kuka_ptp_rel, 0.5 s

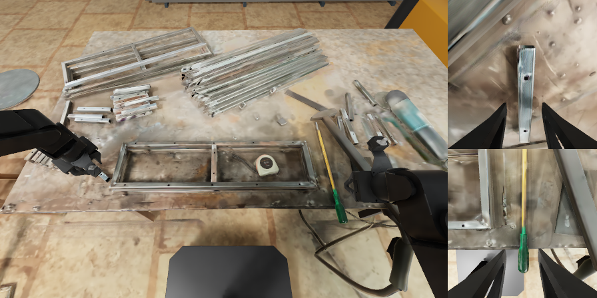R joints 16 27 -2 -120 -25 -11 82, 390 -310 111, 35 1 -94, 1 -100 0, 37. L joints 61 -55 -105 71 -26 -46 15, 487 439 18, 1 -1 -100, -82 58 -1, 41. Torso joints 0. Base. Camera 219 24 592, 50 0 -87, 0 -100 0

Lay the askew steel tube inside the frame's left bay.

R: GRIP(38.1)
L: PTP_REL {A1 -0.03, A2 0.05, A3 -0.03, A4 0.00, A5 -0.38, A6 0.01, A7 0.01}
L: GRIP(0.0)
